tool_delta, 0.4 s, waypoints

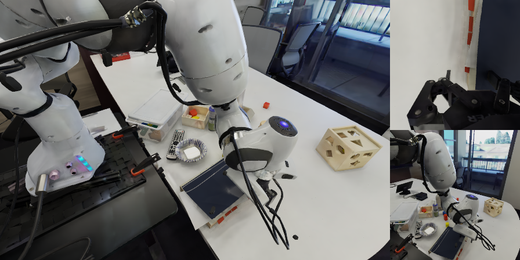R 197 619 353, -3 100 6, -58 -6 81, 80. Camera 684, 0 66 75, 100 0 0

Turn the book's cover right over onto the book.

R501500499497499499499
